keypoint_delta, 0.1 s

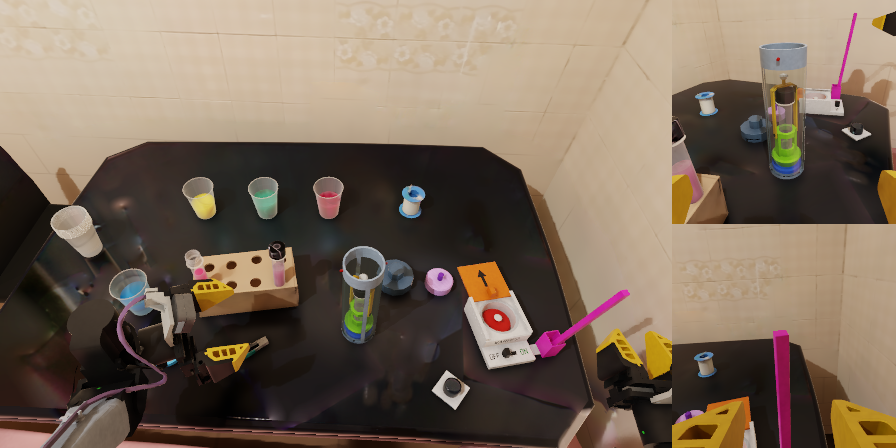R 407 546 252, 8 -7 99, 100 3 -7, 40. L -157 597 307, 93 2 37, 37 1 -93, 93. Camera 788, 0 77 64, 100 0 0

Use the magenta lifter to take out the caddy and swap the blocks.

R507494511481498496482489504 L500500500502500495498500504
